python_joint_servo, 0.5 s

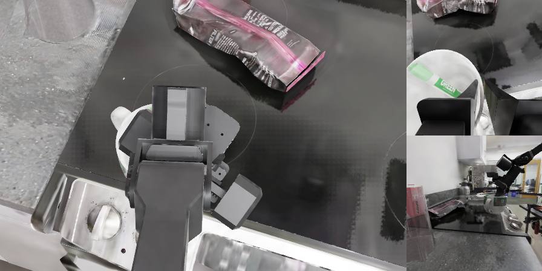R joints 15 110 75 -24 6 33, 458 107 98, 54 4 -84, -26 -94 -21, 7. Camera 153 6 790, 45 14 -88, 30 -95 1
arm.servo_j([0.267, 1.912, 1.316, -0.419, 0.104, 0.567])
arm.gripper.move(0.007)

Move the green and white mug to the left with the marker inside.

arm.servo_j([0.482, 2.046, 1.527, -0.521, 0.212, 0.755])
arm.gripper.move(0.000)
